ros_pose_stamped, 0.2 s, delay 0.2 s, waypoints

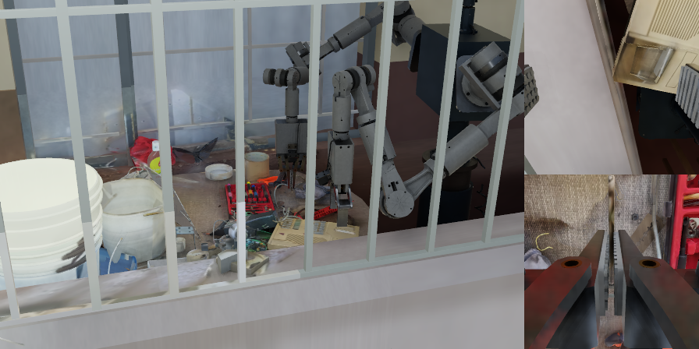R 427 -40 77, 0 0 -100, 100 -2 0, 3. L 376 428 191, -2 -1 -100, -2 -100 1, 81. Camera 666 1770 871, -8 -92 -39, -100 8 0
right_pose: {position: {x: 0.4274, y: -0.0397, z: 0.0771}, orientation: {x: -0.714, y: -0.700, z: 0.002, w: 0.001}}
right_gripper: {position: 0.0028}
left_pose: {position: {x: 0.3762, y: 0.4285, z: 0.1910}, orientation: {x: 1.000, y: -0.008, z: -0.010, w: 0.004}}
left_gripper: {position: 0.0806}

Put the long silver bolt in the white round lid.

right_pose: {position: {x: 0.4675, y: -0.0611, z: 0.0772}, orientation: {x: -0.766, y: -0.643, z: -0.008, w: -0.009}}
right_gripper: {position: 0.0000}
left_pose: {position: {x: 0.3763, y: 0.4291, z: 0.1912}, orientation: {x: 1.000, y: -0.008, z: -0.010, w: 0.003}}
